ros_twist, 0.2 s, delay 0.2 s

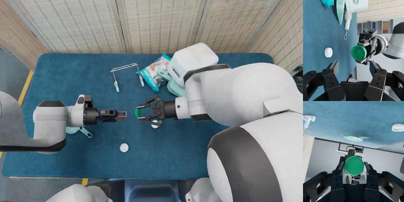R 353 6 150, 5 95 -29, -98 0 -18, 37. L 343 87 145, 0 -97 -23, -6 -23 97, 61. Camera 118 -34 864, 37 -1 -93, -7 -100 -2

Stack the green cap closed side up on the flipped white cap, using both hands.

right_twist: {linear: {x: -0.006, y: -0.041, z: -0.031}, angular: {x: -0.68, y: 0.01, z: 0.00}}
right_gripper: {position: 0.000}
left_twist: {linear: {x: -0.057, y: 0.011, z: -0.046}, angular: {x: 0.65, y: 0.30, z: 0.06}}
left_gripper: {position: 0.061}
